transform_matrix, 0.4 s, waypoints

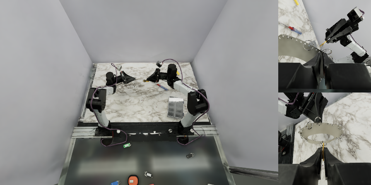R 380 -34 225, 21 97 -10, 89 -24 -38, 3. L 391 89 213, 39 -92 4, -28 -8 96, 3. Camera -169 50 952, 50 -1 -87, -1 -100 0
right matrix: 0.393 0.895 0.212 0.380 0.013 -0.235 0.972 -0.034 0.919 -0.379 -0.104 0.225; gripper: 0.003
left matrix: 0.876 -0.276 0.395 0.391 0.388 -0.080 -0.918 0.089 0.285 0.958 0.037 0.213; gripper: 0.003

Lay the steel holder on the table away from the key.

right matrix: 0.354 0.882 0.311 0.389 0.083 -0.361 0.929 -0.051 0.932 -0.303 -0.201 0.183; gripper: 0.000
left matrix: 0.834 -0.255 0.489 0.386 0.465 -0.152 -0.872 0.156 0.297 0.955 -0.008 0.207; gripper: 0.000
